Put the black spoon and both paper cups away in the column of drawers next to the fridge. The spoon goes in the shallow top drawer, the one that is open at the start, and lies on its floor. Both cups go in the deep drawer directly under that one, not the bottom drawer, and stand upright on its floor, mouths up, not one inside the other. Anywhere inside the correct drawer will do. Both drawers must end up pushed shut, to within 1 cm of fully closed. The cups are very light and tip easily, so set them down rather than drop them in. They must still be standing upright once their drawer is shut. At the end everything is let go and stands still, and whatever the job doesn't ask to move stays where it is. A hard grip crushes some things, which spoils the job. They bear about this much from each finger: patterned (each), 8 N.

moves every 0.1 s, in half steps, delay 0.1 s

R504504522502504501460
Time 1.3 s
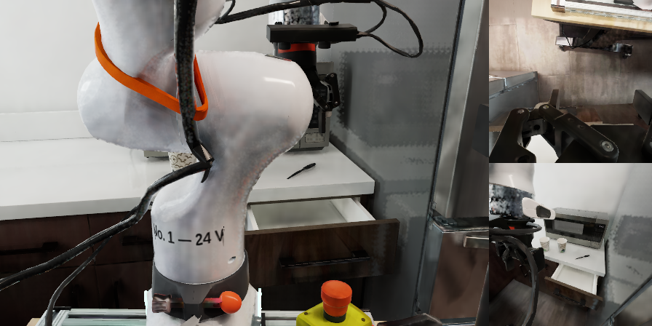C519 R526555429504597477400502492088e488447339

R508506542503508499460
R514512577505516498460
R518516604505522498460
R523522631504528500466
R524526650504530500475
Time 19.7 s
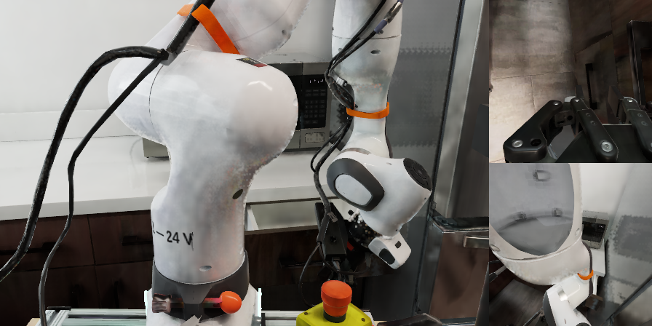C519 R547646451463588530499468595036e537481414

R509514514
R505510507
R502504501
hold
R498496499
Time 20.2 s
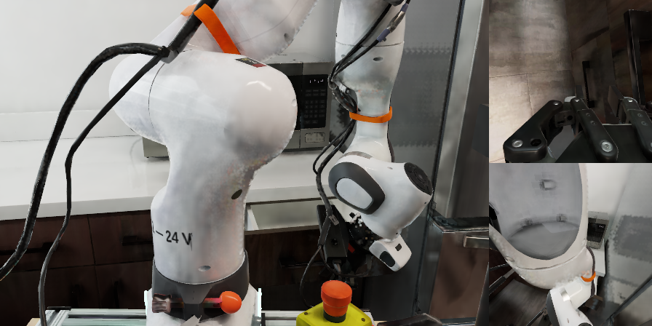C519 R548649453463588531500467594036e539483414

R498494499
R498494499
R498494499
R498494499
R498494499
R498494499
R498494499
R498494499
R498494499
R498496499
R496496498
R496498495
R496498495
R497500496
hold
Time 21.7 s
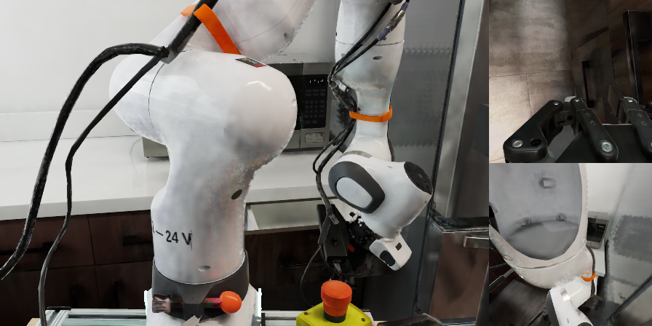C519 R548648453463588531500466594036e539483414

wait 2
R498500517
R496500534503500499500
R495500558504502497500
R498502578506504496500
R499506598507504495500
R500508614507504495500
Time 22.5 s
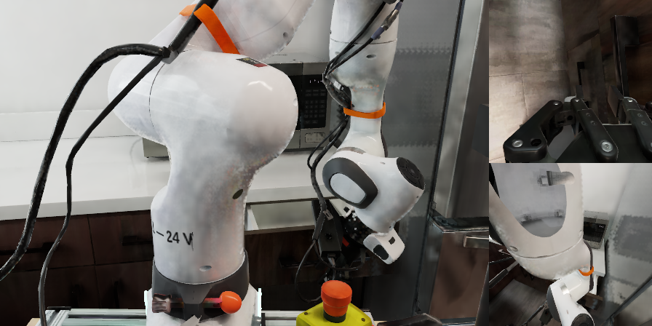C519 R546647459465588532499465594035e537483416

R499510637512504495500
R498514652512506495500
R497516658513506496500
R498520657513508497500
R499520646511508497500
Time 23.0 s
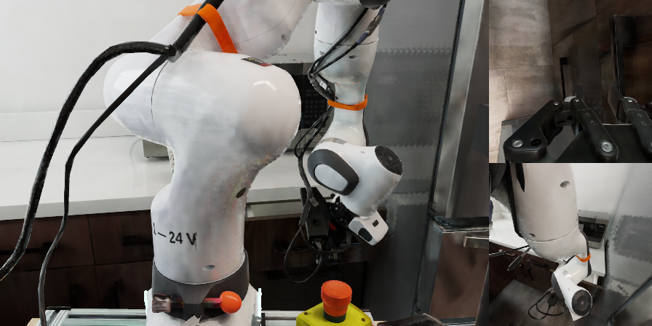C519 R544646479469588537497460592035e533485421

R503522634511508497500
R506524615510508498500
R508524603508506497500
R511524584507506499500
R513524572505506498500
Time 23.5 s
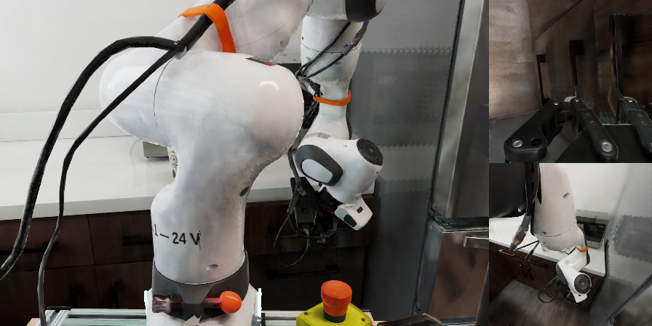C519 R542646495471587541497456590035e531490426

R513524554504506500500
R513524540504506502500
R513524531502506501500
R511522531504506502500
R520524515504506502500
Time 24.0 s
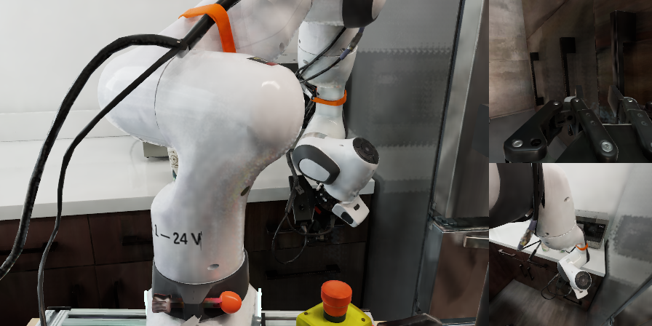C519 R542646499472586542497456590035e530492427

R528528499506506501500
R541536478509506500500
R551544457513504497500
R557564464517504498500
R557584477519504498500
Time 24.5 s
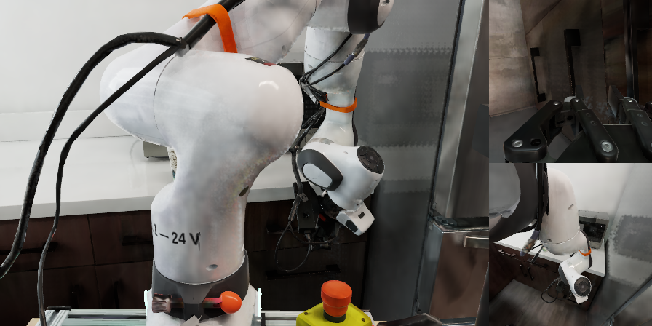C519 R547651494475585545499453588035e534496426

R550598503521502498500
R546608524523502498500
R539610543521502498500
R534610556522502496500
R526596563519502494500
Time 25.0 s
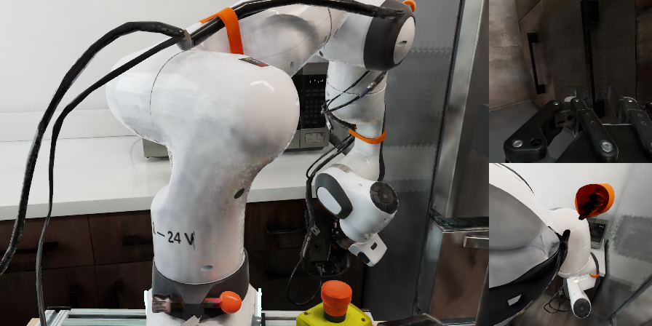C519 R554664494477582553500446584035e541508425

R520584566514502494500
R515564562512500495500
R512550556508500493500
R509534539505500494500
R511526522
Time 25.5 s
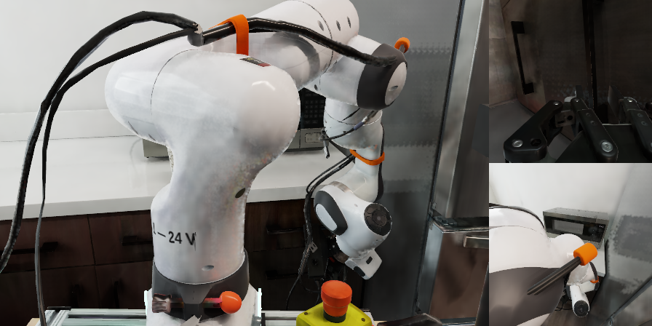C519 R555675503479579558499440580035e541522427

R512520506
R514518498
R513518496
R512518495
R512516495
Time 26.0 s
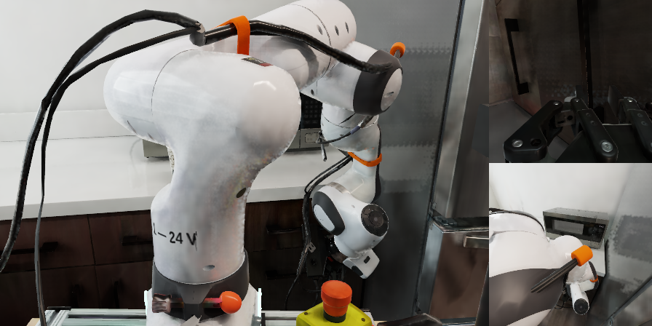C519 R555676506480578559499439580035e540524428

R509512496
R506506496
R505502498
hold
hold
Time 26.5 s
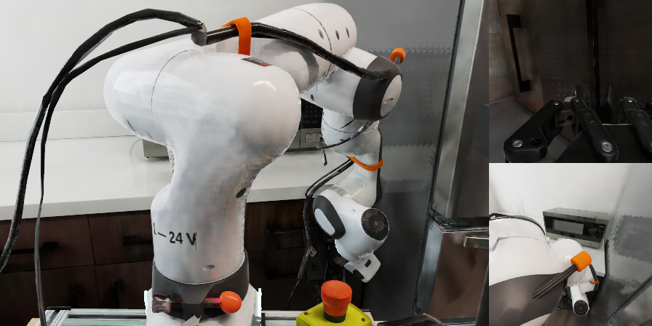C519 R557678505481578559498439580035e540527428

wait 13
R497506505497498501500
R495512509493498501500
R496522512491498500500
R497532510489498499500
R500542509489498499500
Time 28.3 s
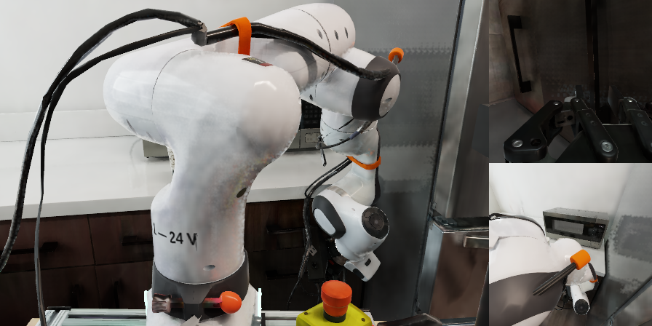C519 R556678506480579558498441580035e539527428

R504548506489498499500
R506542505492500498500
R509534505
R510524494
R511520479
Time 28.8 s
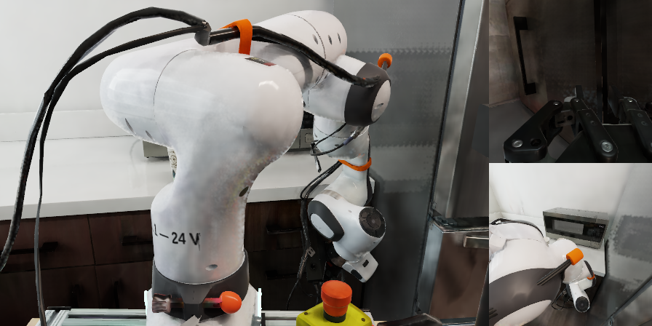C519 R555682506480581555497443582036e537530430

R515518454494500499500
R517518432492500498500
R521518398490500497500
R525518369488500498500
R530518338487500500500
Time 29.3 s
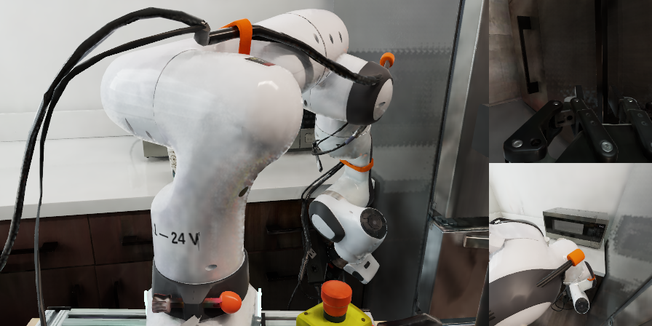C519 R556682503480582554496444583036e538529429

R531516318485500499500
R533516305487500500500
R531514300487500500500
R527512303487500500500
R523510307488500501500
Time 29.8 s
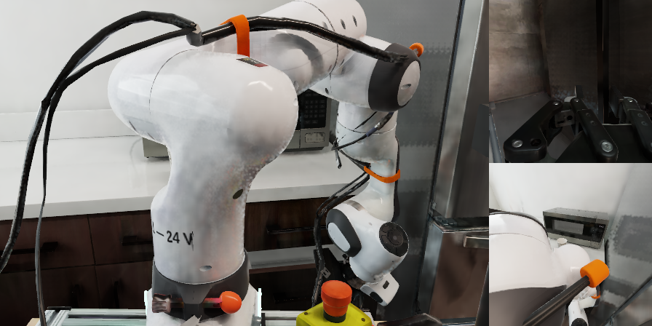C519 R561683478480584550495448586036e546522423

R518508316488500501500
R515504323490498502500
R512502337490498502500
R510500350492498503500
R506500370493498501500
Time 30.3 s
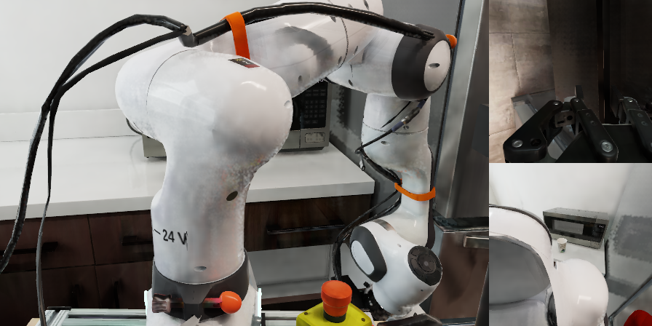C519 R566684446481588544496454589036e553517414

R504500387495496502500
R500500412
R498500429
R494500454
R491498473
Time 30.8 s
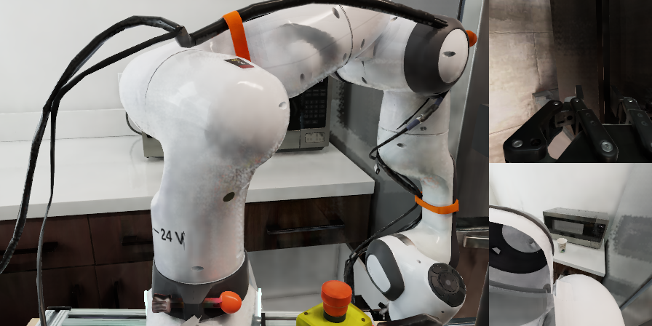C519 R568684431482589542496457590036e555515410

R489498486
R488498492
R488498492
R488498492
R490498493
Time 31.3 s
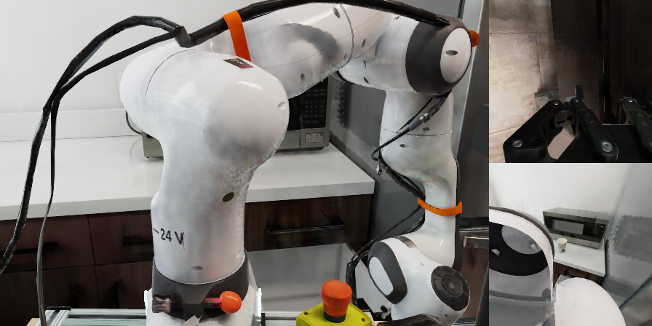C519 R568684429481589541495457590036e556515409

R492498494
R494498495
R496500495
R497500496
hold
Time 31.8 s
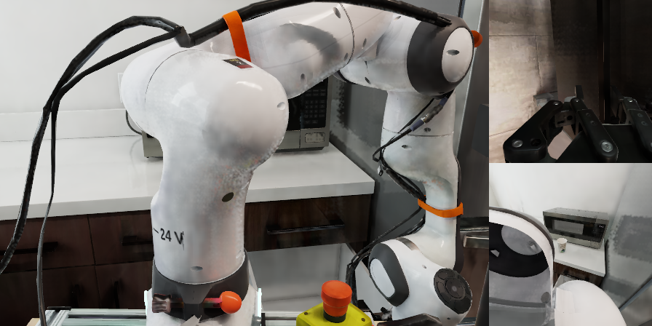C519 R567684428480588542495456590036e556515409

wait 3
R501486498
R501474498
R502456496
R506444496
R511424501495500497500
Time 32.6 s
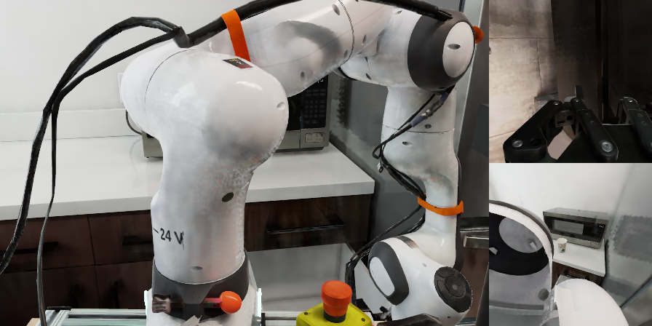C519 R566682427479588541495457590036e556512408

R512408508492500498500
R511392517488502496500
R509382522484502496500
R500380538484506496500
R494382551484508496500
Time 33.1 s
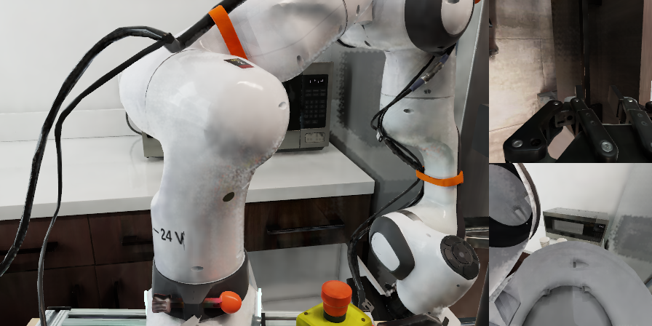C519 R566665426479591537494461592036e551497409

R487394570486514497500
R482406583490516497500
R480416595492520498500
R480424600495522497500
R481428603495524497500
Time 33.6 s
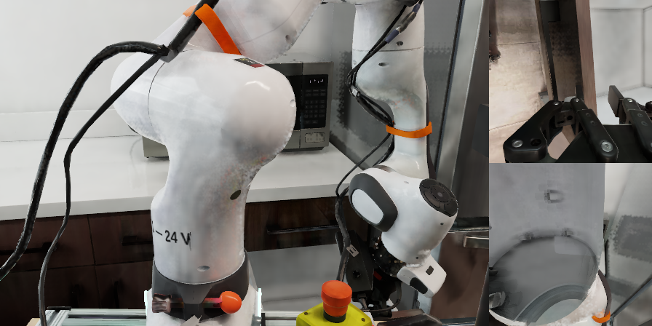C519 R562650437481593533501467594036e540483412

R482430605496526495500
R481430607496528495500
R480428609497528496500
R463422598496524500500
R445414589494522504500
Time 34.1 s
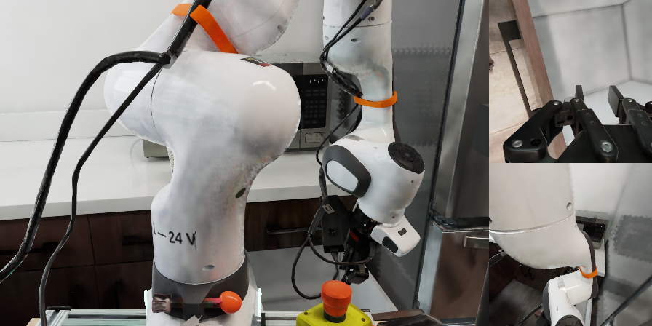C519 R557640453485594532513470594036e531475414

R434410576493518505500
R428408571492516507500
R427408568492516507500
R428408566492516507500
R427408568492516507500
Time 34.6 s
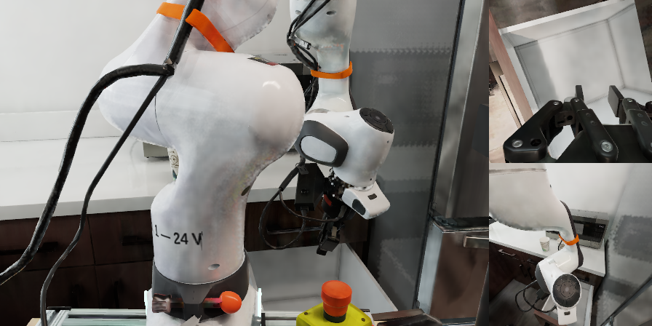C519 R544627463481594527521477595036e519466413

R427408568494516508500
R423406571494516508500
R420404572495516509500
R411400573495518513500
R402396576496520516500
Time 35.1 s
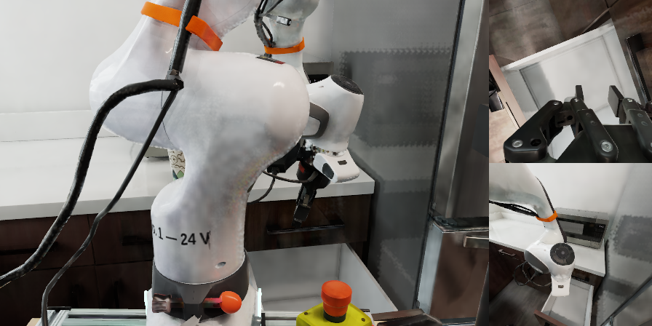C519 R531616470479595523528484595036e509458409

R389394580499526520500
R378394584500532522500
R373404581505538525500
R369414579507542526500
R373430572510546528500
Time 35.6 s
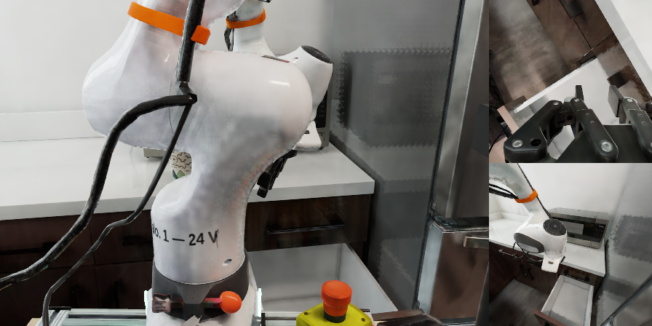C519 R510601482471592525547490588036e498452401

R375442568512548529500
R388452564514546525500
R401458561515544523500
R409460559515542519500
R413460559516540517500
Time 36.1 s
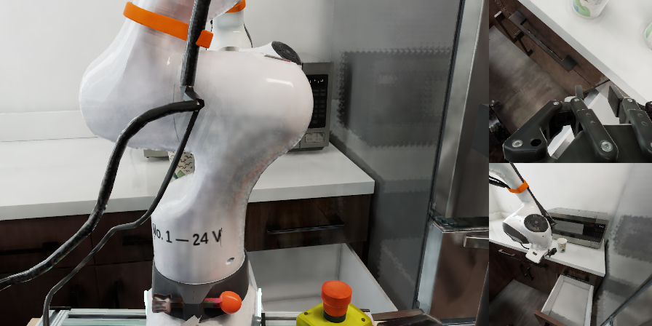C519 R490595488465585539569496572036e492450399

R416460563514538516500
R417460565514536516500
R421460565513534514500
R424462564513532514500
R444470557511524510500
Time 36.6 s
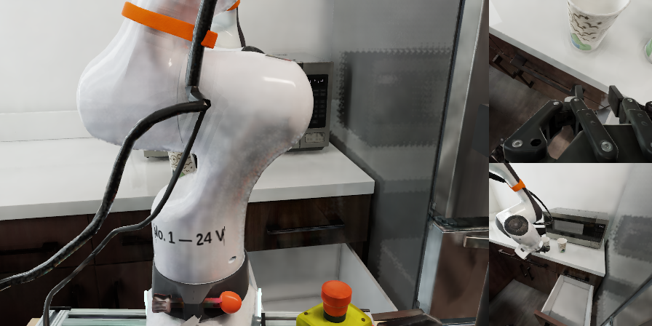C519 R477592492466579551583500556036e489449399

R462476548506516505500
R478482543504510502500
R483484541504506502500
R482484540504506502500
R483484538504506502500
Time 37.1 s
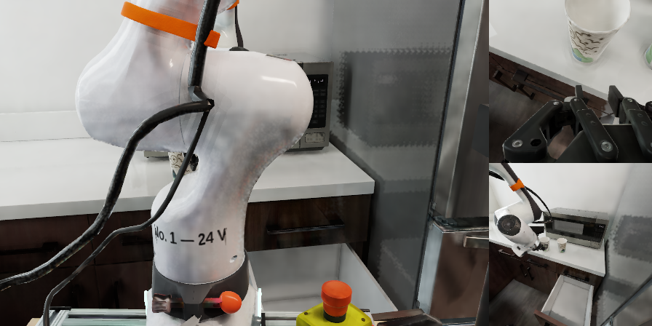C519 R474591494467577554586500552036e488450399

R483488534
R485494524
R491502513
R498506504
R503504499
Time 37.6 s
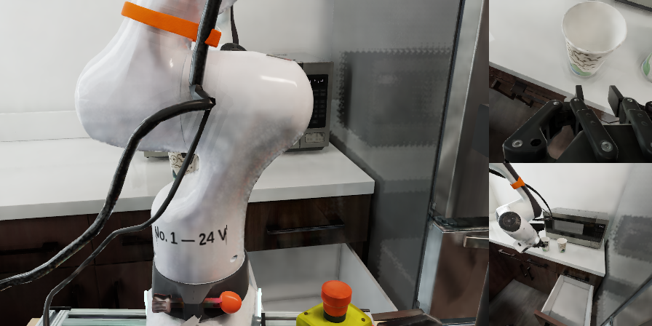C519 R471589498468576556587500550036e487450400

R505502498
R505498498
R504496500
R504496500
R504496500
R504496500
R504496500
R503496499
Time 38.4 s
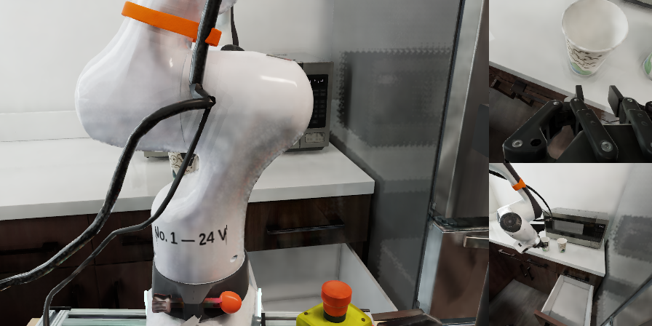C519 R472590498468577556587500550036e488450401

R503496499
R501496498
R501496498
R498496499
R498496499
R498496499
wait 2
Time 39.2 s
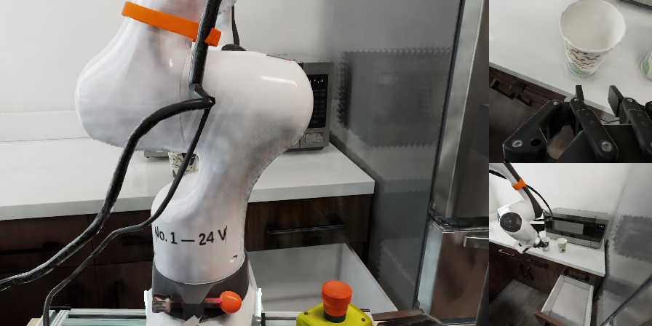C519 R472589499468577556587500549036e488450401

hold
R497502496
R497502496
R495506502500498500540
R491510509500498500540
R485518521500498500540
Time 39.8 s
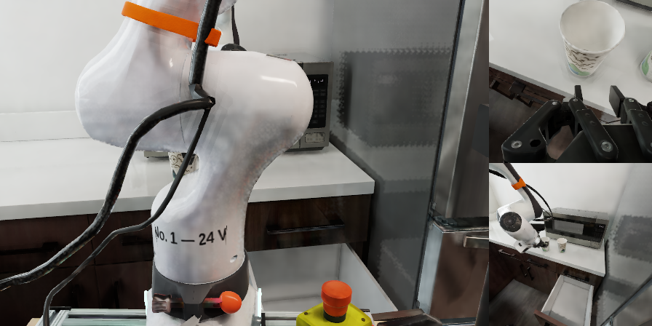C519 R472589499468576556587500550047e488451401

R478528534500498500540
R471538552499500502532
R466548566497500501523
R462552577497502501514
R462552582496502498505
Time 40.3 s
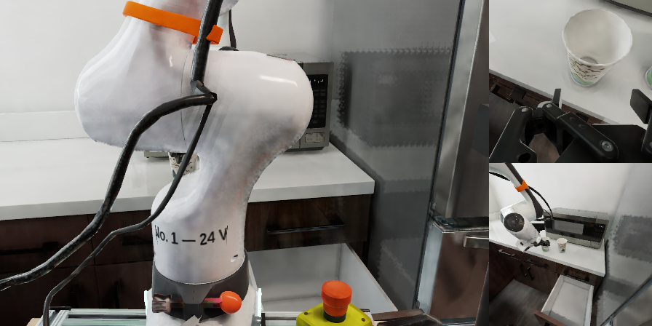C519 R467591505466575556586500551088e487453406

R466546579
R469540574496504495500
R475534561495504497500
R480530553496504498500
R488528537496504498500
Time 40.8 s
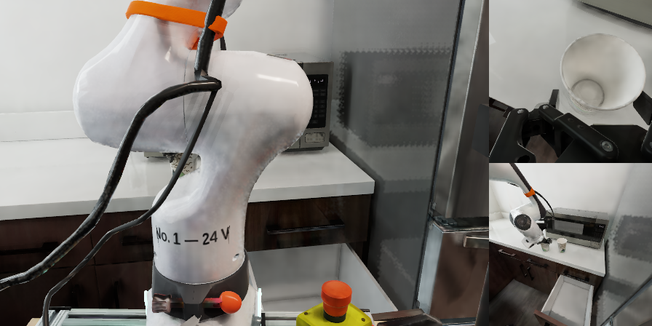C519 R462593516466575557585499552088e486458414

R493526523495504497500
R495524513495504497500
R497522510494504499500
R496522507494504499500
R498522508494504499500
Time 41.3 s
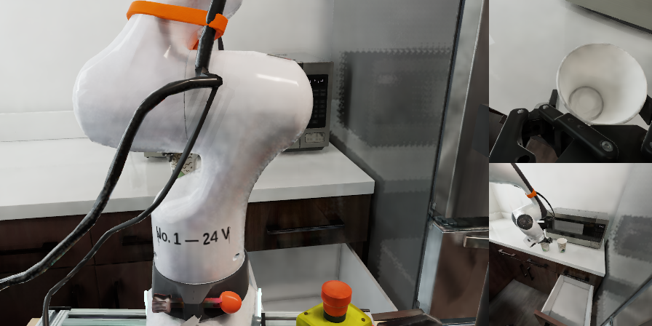C519 R462594518467575557586499551088e486461416

R496520507496504500500
R495516504
R496508503
hold
R500496500
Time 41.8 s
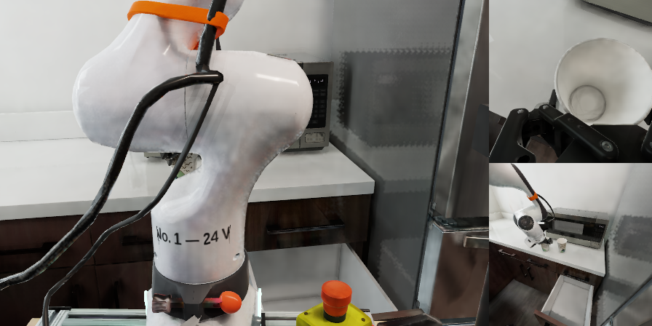C519 R461597519468577555586500550088e486462419

R501494498
R501494498
R501494498
R501494498
R501494498
R502496496
R501494498
R501494498
R501494498
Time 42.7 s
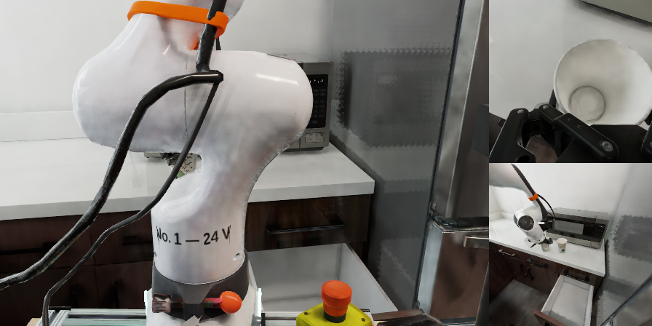C519 R461597519468577556587501550088e486462419

R502496496
R502498496
R500500496
R501502494
R501502494
R501502494498498499491
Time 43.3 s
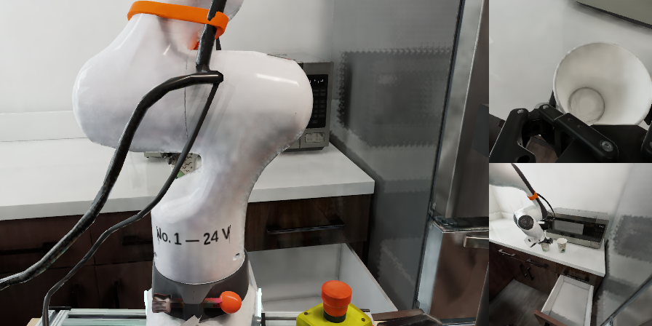C519 R461597519468576556587500550088e486462418

R500500496501498498491
R501500498501498498493
hold
hold
hold
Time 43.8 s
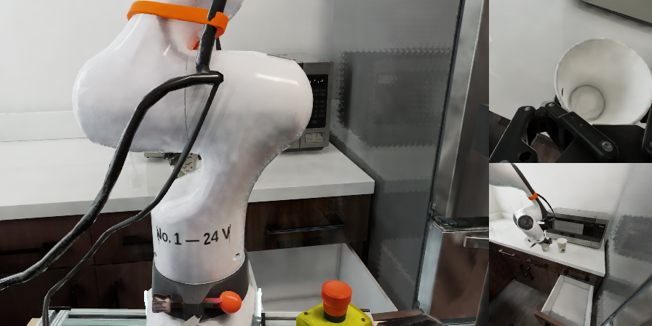C519 R461597518468577556587500550079e485462418

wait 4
R497492505
R495482509
R494472508
R494466508
R493464505
R495462502
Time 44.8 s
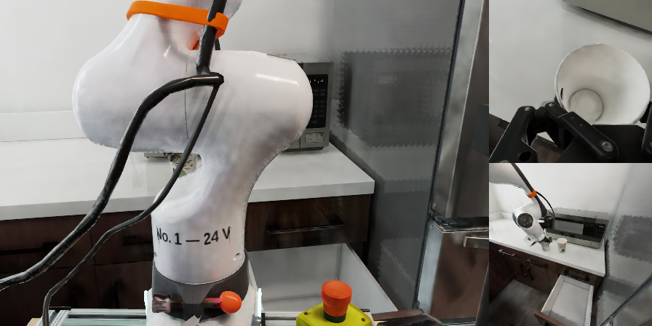C519 R461593520468576557586498551079e485460416

R502454496
R509444491
R540440475497506501500
R566440460497510501500
R600458441497514501500
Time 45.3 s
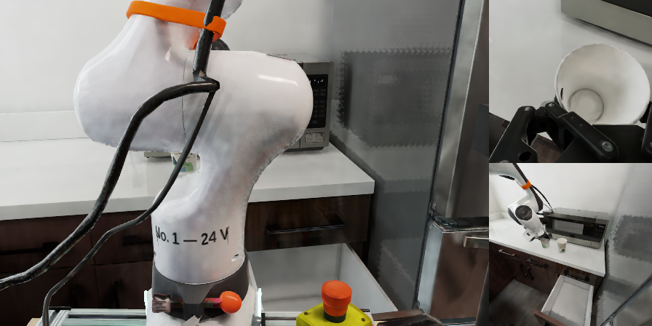C519 R464584519469576557587498549079e487456410

R623474428498516504500
R632488422498518504500
R635494421499518506500
R634494423501516507500
R631492426504514506500
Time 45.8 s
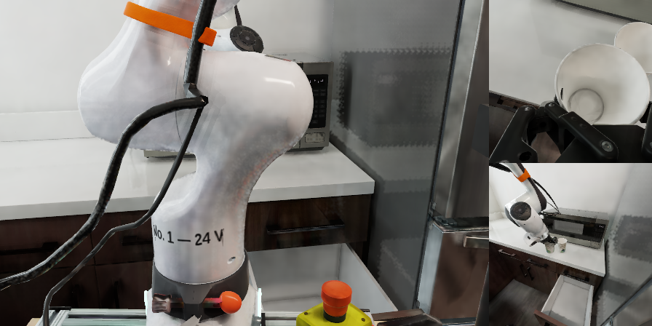C519 R490583506478578558593498537079e491450399

R631490426504514505500
R630488427504512505500
R629488429504512505500
R630490432504512505500
R622490434503512504500
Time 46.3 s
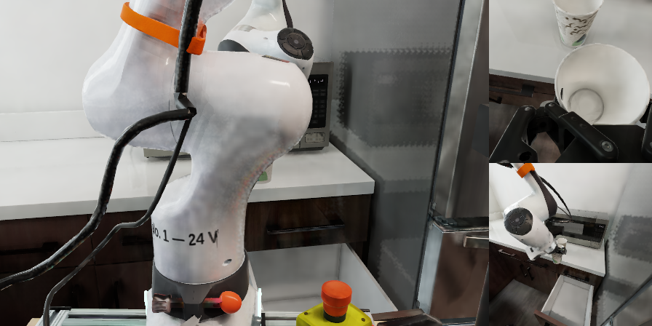C519 R517583492485578561597499526079e494447391

R614492440503512504500
R593492451503510504500
R576490462503508504500
R544490480
R521490495
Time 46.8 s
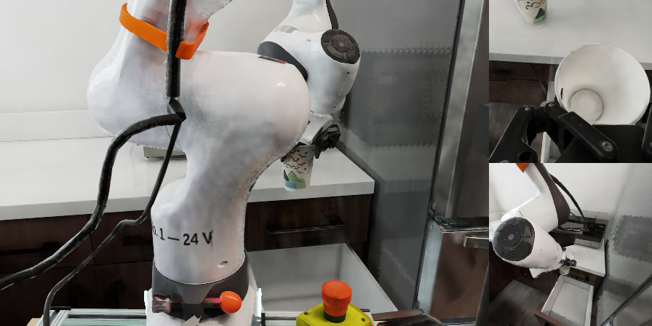C519 R536583481490578562598498518079e497446387

R504492502
R497492505
R497494505
R497492505
R500494504
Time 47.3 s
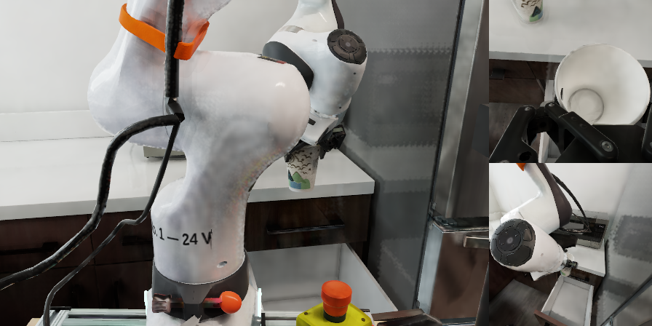C519 R536582481489577563598499518079e497445386

R501494503
hold
hold
hold
hold
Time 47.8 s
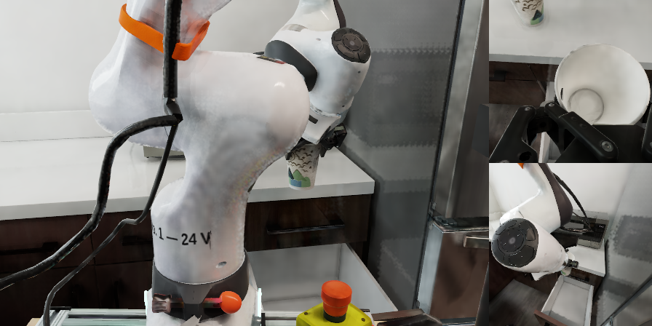C519 R536581481488577563598500518079e497445385

hold
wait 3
R502520501
R502540501
R501572503
R502602505
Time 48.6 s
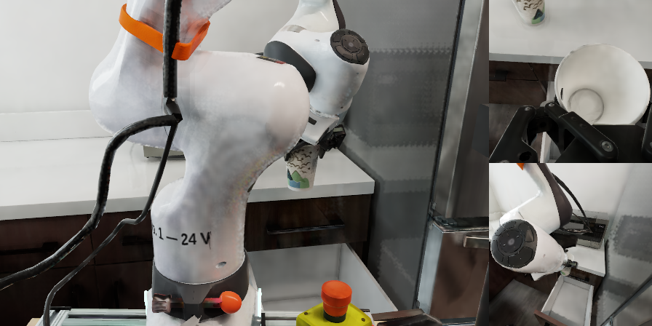C519 R535583481488576563598500518079e499447388

R507634508
R512654515496498498500
R521666520
R525674522496500495500
R527678521496500495500
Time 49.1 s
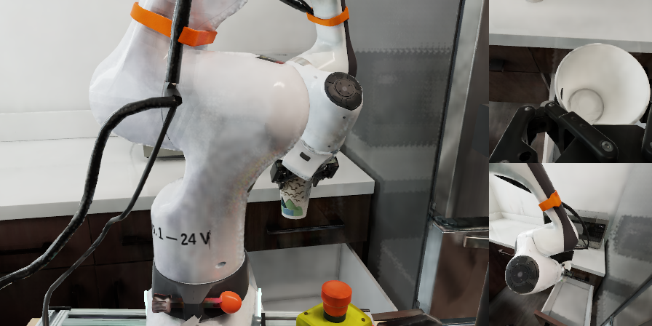C519 R533604480486576563598502519079e507454402

R527682518495500493500
R525682517495500493500
R522684514495500493500
R519684519493500492500
R518686523493498492500
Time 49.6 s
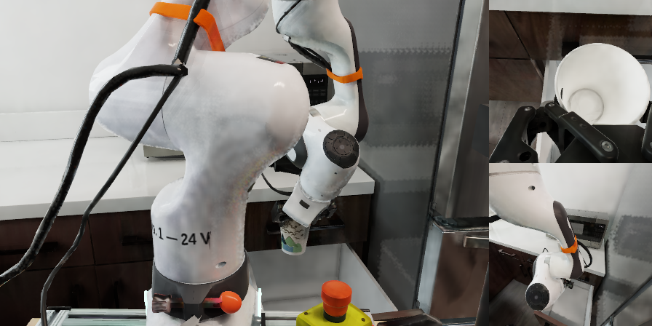C519 R534630482486577563598503518079e516472420

R514684534491498491500
R512682542491498491500
R510672546489498490500
R509662548490498488500
R511652544490498488500
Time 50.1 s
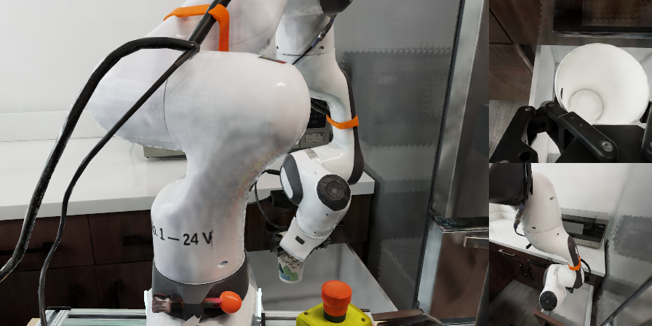C519 R533654490486577562598504518079e520493433

R512644538489498487500
R513642531488498489500
R513640527486498488500
R511642522487500491500
R508644515487500491500
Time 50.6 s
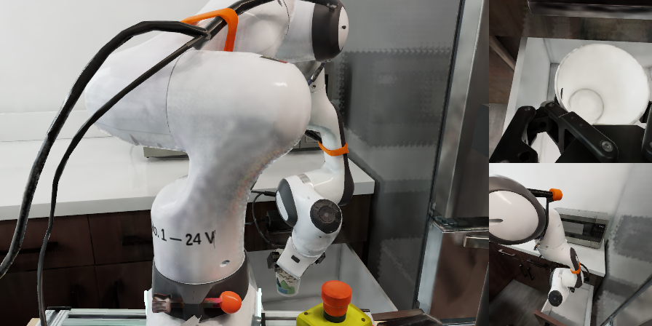C519 R533670498486578561598503519079e519510439

R507648508487500491500
R507650499487500491500
R506646492487500491500
R507642486488500492500
R506632483488498492500
